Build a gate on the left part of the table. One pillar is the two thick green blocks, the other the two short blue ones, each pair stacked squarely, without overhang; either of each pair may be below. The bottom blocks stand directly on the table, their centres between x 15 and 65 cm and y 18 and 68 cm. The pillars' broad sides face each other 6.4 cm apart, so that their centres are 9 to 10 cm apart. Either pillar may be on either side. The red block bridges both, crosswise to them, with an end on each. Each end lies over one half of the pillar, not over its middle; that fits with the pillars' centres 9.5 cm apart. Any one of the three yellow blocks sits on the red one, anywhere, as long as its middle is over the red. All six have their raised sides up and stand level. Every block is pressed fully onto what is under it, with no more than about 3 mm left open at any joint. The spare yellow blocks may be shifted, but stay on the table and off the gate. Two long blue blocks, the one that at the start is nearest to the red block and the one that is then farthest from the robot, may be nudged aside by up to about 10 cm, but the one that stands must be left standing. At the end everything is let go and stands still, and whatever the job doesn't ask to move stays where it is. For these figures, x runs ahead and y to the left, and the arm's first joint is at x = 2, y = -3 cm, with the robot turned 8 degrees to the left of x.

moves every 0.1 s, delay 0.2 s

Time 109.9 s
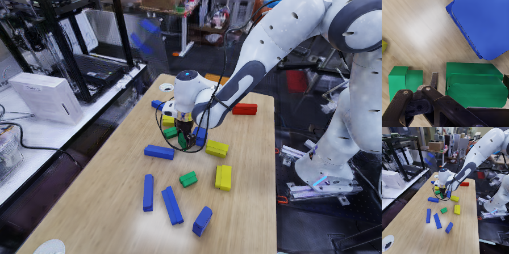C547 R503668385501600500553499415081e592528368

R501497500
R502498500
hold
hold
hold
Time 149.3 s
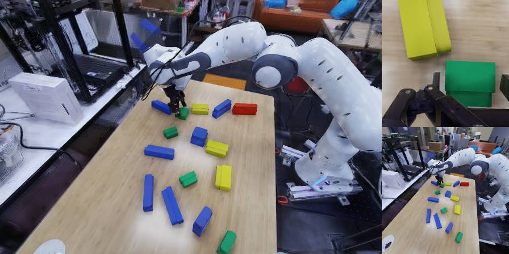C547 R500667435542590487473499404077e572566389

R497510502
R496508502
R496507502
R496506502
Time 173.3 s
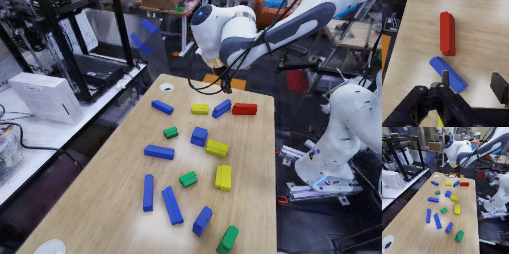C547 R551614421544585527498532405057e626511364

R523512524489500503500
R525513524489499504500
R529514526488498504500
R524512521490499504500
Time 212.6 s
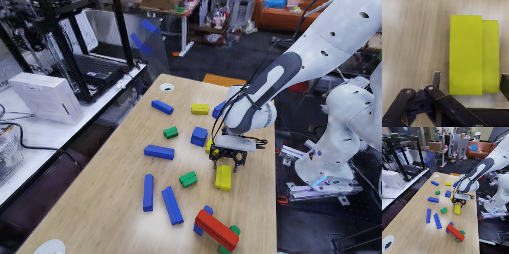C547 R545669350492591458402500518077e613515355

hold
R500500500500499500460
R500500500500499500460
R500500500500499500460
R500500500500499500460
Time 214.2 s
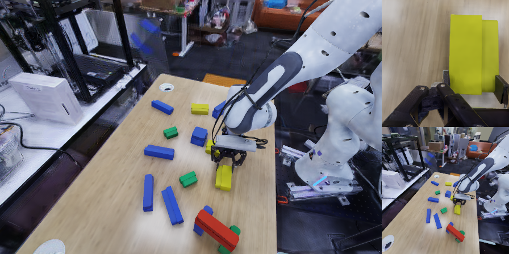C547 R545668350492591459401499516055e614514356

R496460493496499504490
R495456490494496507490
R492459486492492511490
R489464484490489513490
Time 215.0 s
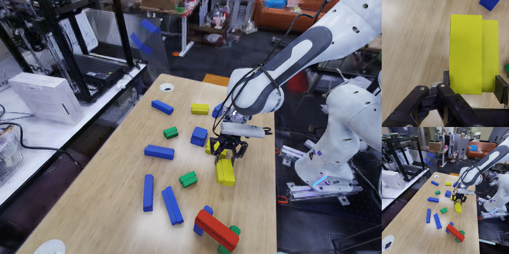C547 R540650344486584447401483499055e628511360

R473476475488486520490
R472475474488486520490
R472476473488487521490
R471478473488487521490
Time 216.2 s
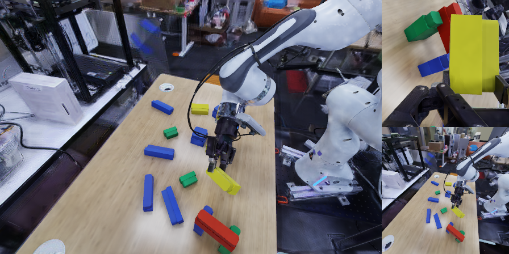C547 R527628321476544414440423478055e624511360

R470496470489493522490
R470497470490493522490
R470498469490494522490
R470499468489494522490
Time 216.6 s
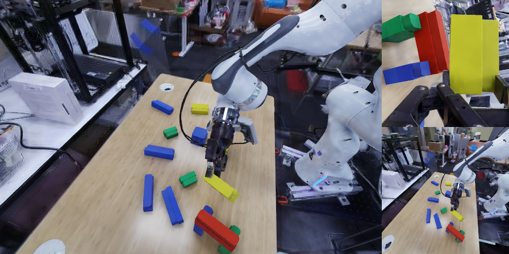C547 R523622313476527407463409483055e617514358

R470501469489495522490
R470504470489496521490
R474509479493498514490
R476516483494499511490
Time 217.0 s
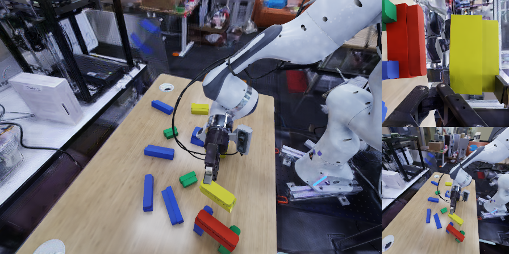C547 R519617304479510403486401493055e608517355

R477520486495500509490
R479518489495500507490
R482522492496501504490
R483523495498502502490
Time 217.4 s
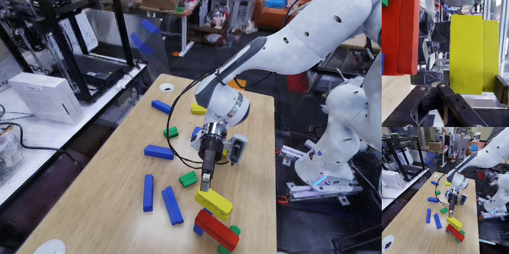C547 R517619300482502402498400498055e601521353

R484523496498502501490
R485522496
R486519496
R486519497
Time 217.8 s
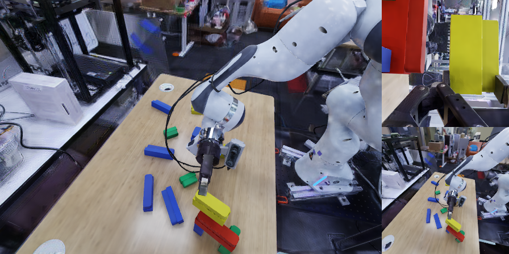C547 R516622299483500402500400500055e596523352

R487520497
R487519497
R487517497
R487514496
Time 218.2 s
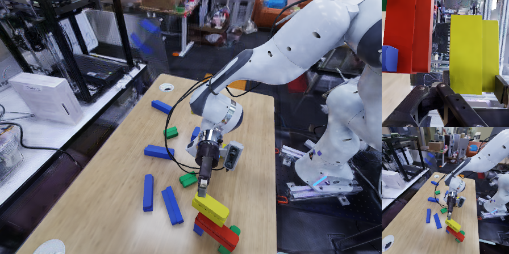C547 R516624299483500401500400500055e595525351

R487513496
R487512496
R490511497
R493509498
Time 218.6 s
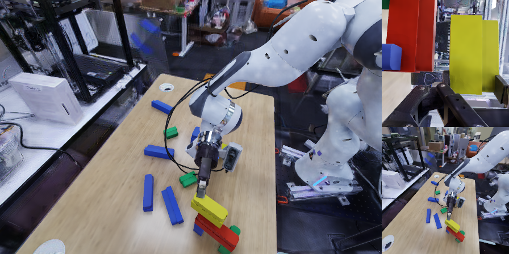C547 R514625299482500402500400500055e593526351

R496505500
hold
R500497501
R501496501
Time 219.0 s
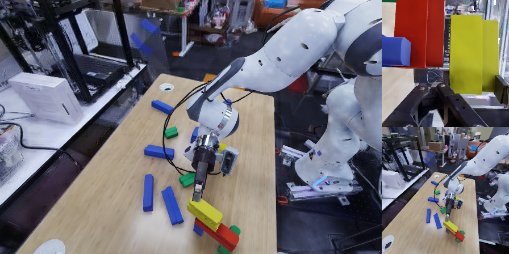C547 R512629298481499402499400501055e590528350

R502496500
R502497500
R502497500
R502497500
R502497500
R502497500
R502497500
R503498500
R503499500
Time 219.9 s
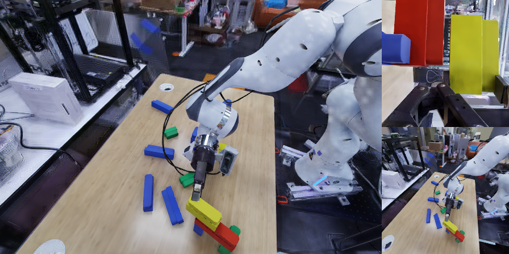C547 R512628298481499402500400501055e590529350

R503500500
R503501500
R502501500
hold
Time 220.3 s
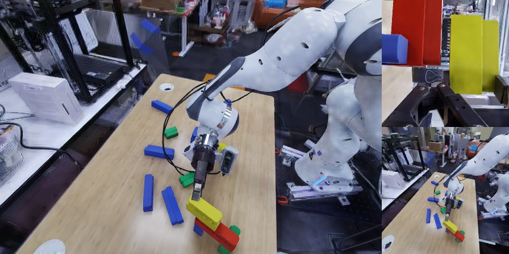C547 R512628298481499402500400501055e590528350

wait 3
R499504500
R499506501
R499509501
R499511501502501500490
R499511501
R499510501
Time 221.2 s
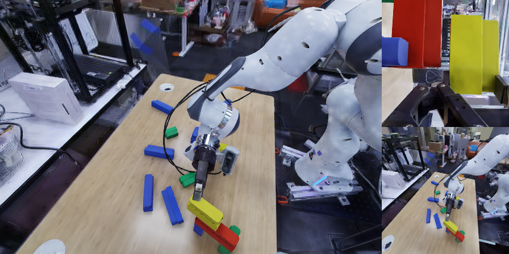C547 R513628298480499402499400501055e591528350

R499507500
R499506500
R498506499
R498505499
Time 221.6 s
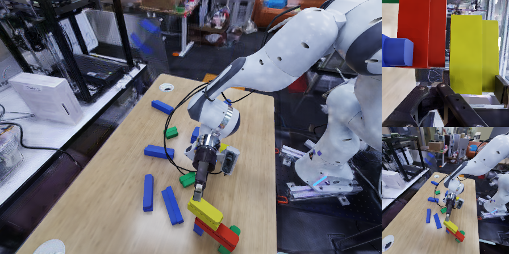C547 R513629299480500402499400500055e591528350

R498504499
R498504499
R498503499
R498501499
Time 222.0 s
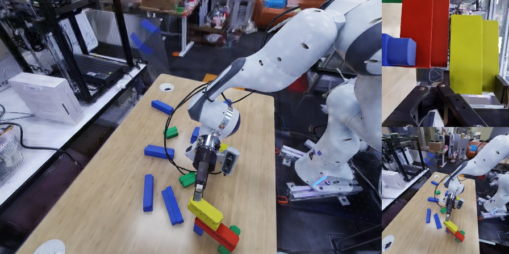C547 R513630299480501402500400499055e590528350

R498500499
R498499499
R498499499
R498499500
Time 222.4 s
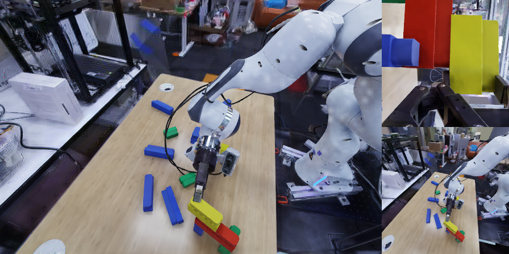C547 R513631299479501402500400499055e590529350

hold
hold
hold
hold
hold
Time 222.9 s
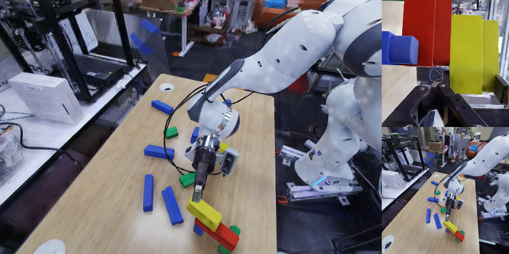C547 R512631299480501402500400499055e590529350

hold
R501498501
R502497502
R502497502
R502498502
R502498503
R502498503
R502498503
R502498502
R502499502
R502499501
R503499501
R503499500
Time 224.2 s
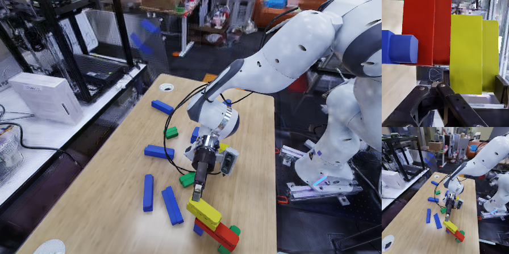C547 R512630299479500402500400500055e590529350

R503499500
R503499500
R503499500
R503499500
R502499500
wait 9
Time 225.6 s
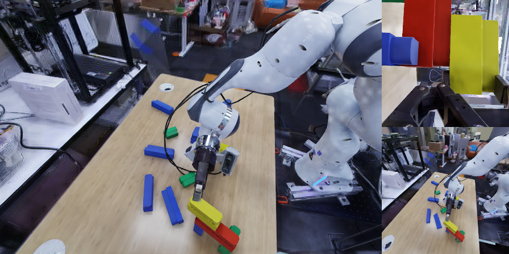C547 R513630299480500402500400500055e590529350

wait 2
R500503500
R500504500
R500506500
R500507500500501500490
R499508500
R499509500
R498511500
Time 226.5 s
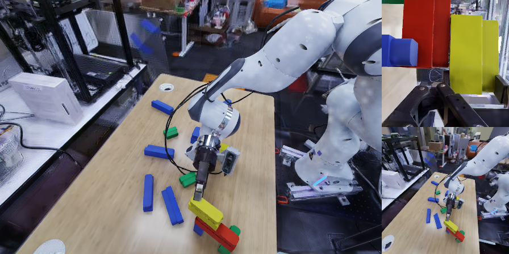C547 R513631299480500402499400500055e590528350

R497512500
R497514499
R496516499
R496518499
R496519499
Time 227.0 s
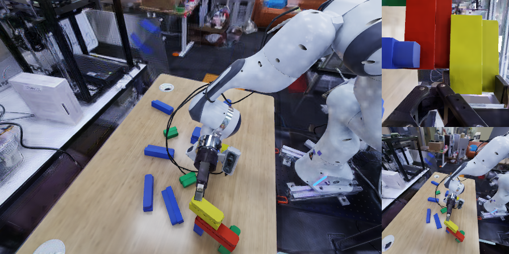C547 R514631300479500402498400500055e590528350

R495520499
R495522498
R495522498
R495522498
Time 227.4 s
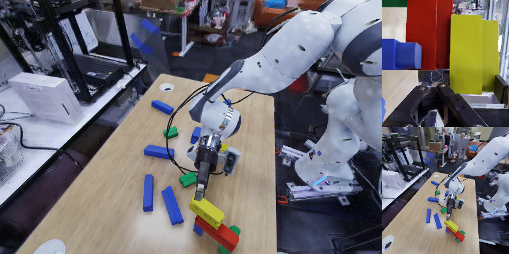C547 R514631300479500402498400501055e590529350

R494522498
R494522498
R494522498
R494522498
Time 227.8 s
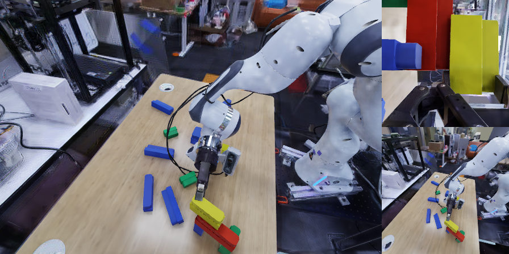C547 R514631300480499402499400501055e589529350

R494522498
R494522498
R494522498
R494518498
R494514498
R494509498
R494505498
R494501498
R494497498
R494493498
R494489498
R495490498
R496492498
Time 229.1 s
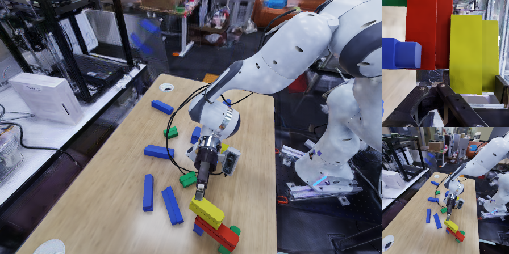C547 R514631300480498402500400502055e589529351

R497496498
R498498498
R499499498
R499499498
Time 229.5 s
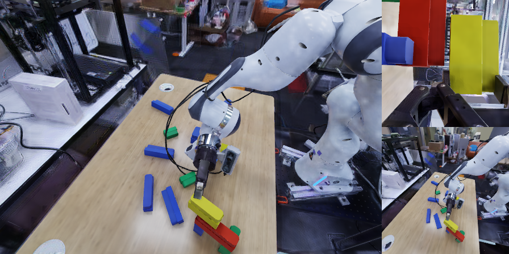C547 R513629300479498402501400501055e590528351

R499499497
R500498497
R501499497
R501500498
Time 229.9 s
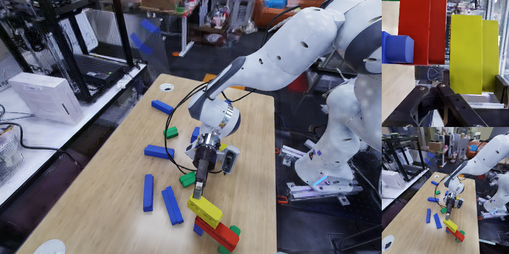C547 R512629300479500402500400500055e591528351

R501500500
hold
hold
hold
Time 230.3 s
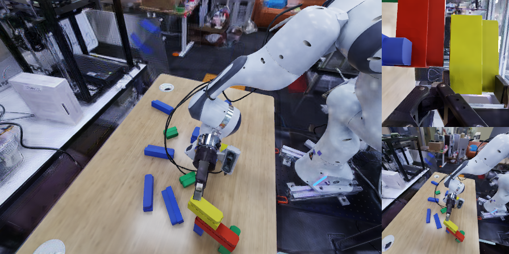C547 R513629299479500402499400500055e591527350

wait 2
R499502501
R499504500
R499505500
R498507499
R498507499
R498507499
R498507499
R498506499
R497506499
R497506499
R497505500
R496503500
R496501500
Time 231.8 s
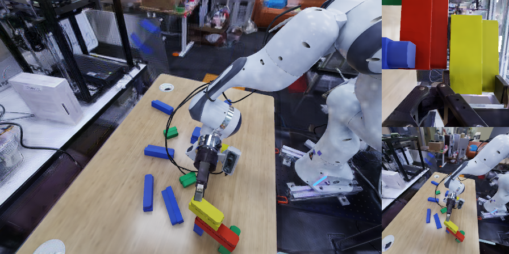C547 R514630299479501402499400500055e591528350

R496499500
R497498500
R498498501
hold
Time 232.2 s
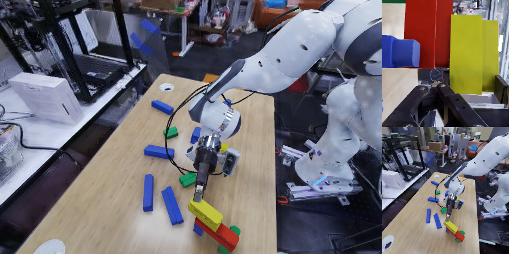C547 R513631299479501402499400499055e590528350

hold
hold
hold
hold
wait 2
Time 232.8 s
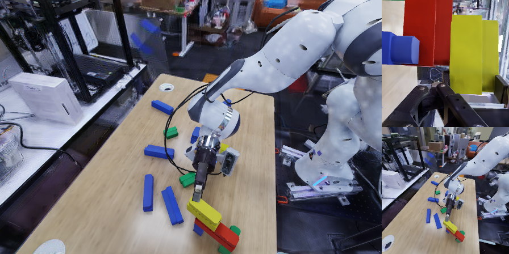C547 R512631299479501402500400499055e590529350

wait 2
R501501500
R501503500500501499490
R501504500
R501505500
R501505501
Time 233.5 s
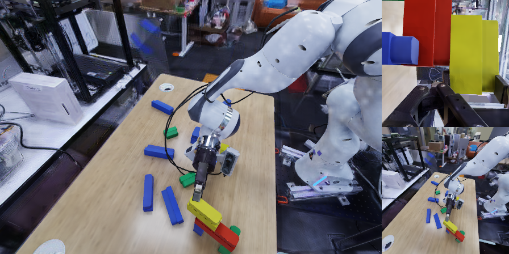C547 R512631299479500402500400500055e590529350

R501505501
R500506501
R500508501
R500510500
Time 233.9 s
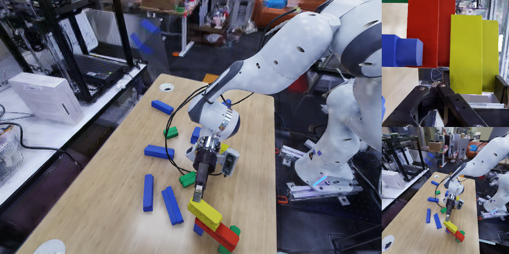C547 R513632299479500402499400500055e589529350

R500511500
R499512500
R498511500
R497509500
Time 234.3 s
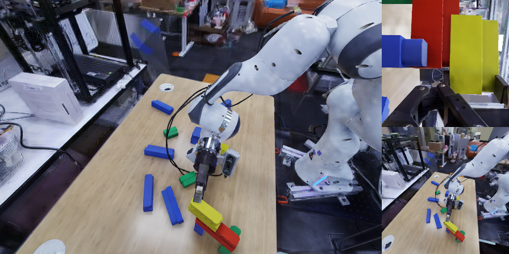C547 R513634299479500402498400500055e588530350

R498510500
R498510499
R498509499
R498507499
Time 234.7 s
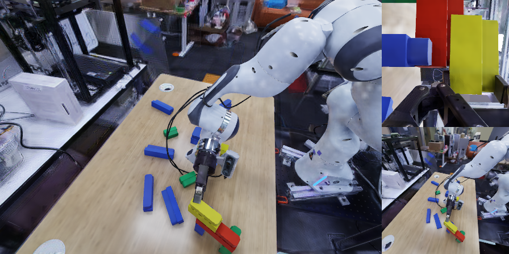C547 R513635300479499402498400501055e587531350

R498506500
R498506500
R499506500
R499506500
R499506500
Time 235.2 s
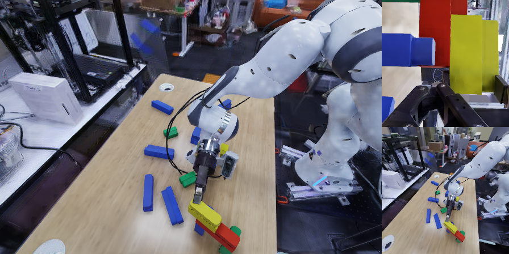C547 R513636299478499402499400501055e586532350

R499506500
R500505500
R500502500
R501498500500500500490
R501498500500500500532
R501498500500500500532
R501499500500500500532
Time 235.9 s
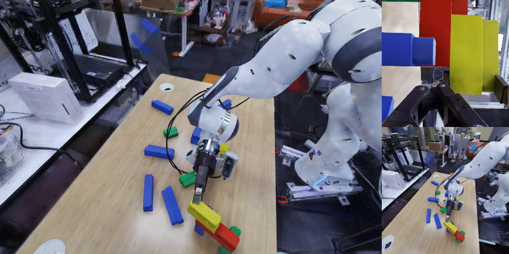C547 R513636299478499402499400501055e586532350

R501498500500500500527
R500496500500500500514
R500495499
R500495499
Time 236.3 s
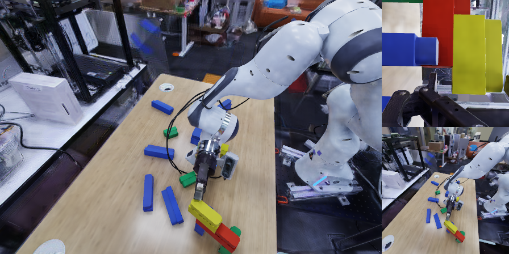C547 R513637299478499402499400501087e586532350

R500495499
R500495500
R500495500
R500495500
R500496500
R501497500
R502499503
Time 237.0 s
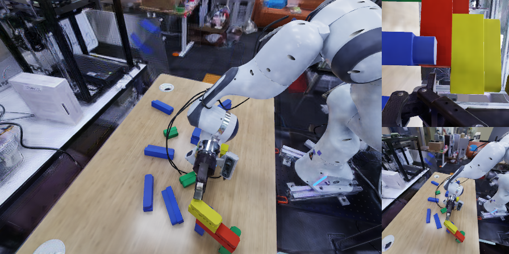C547 R513636299478499402499400501087e586532350

R503500505
R505501511
R507501516
R510500522
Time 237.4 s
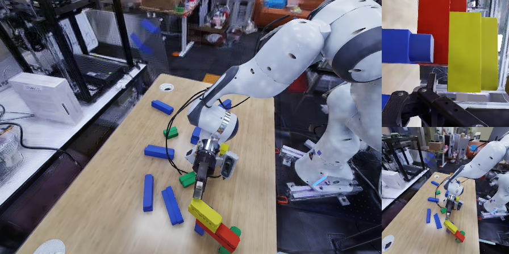C547 R512635300478499403500400501087e586532350

R513500527
R516496531
R517492531
R516490524499497499500
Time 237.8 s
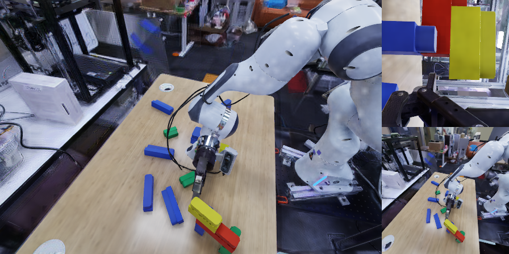C547 R512636307476500403499400500087e586532353

R517486523499497499500
R518483522499497499500
R517483520499497499500
R516483518499497498500
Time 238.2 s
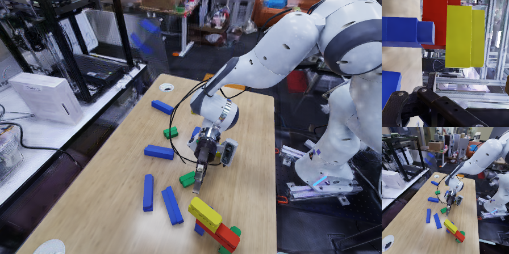C547 R514633314476500403500400500087e587530356

R514487511499497498500
R513492505499497498500
R513495501499497498500
R513498500499497498500
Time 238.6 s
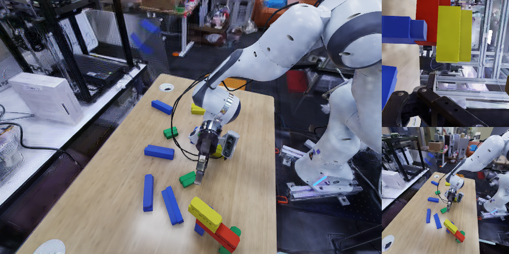C547 R514630319476500403501400500087e590529357

R512499500499497498500
R512498500499497498500
R509498501499498498500
R506498501
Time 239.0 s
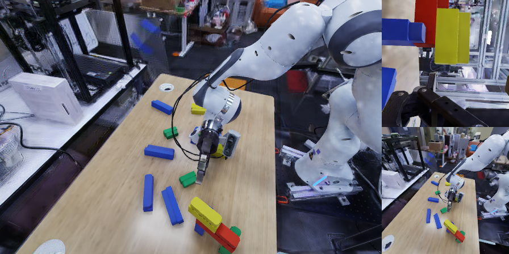C547 R516630318477500403500400500087e590528358

R503498501
hold
hold
R500501498
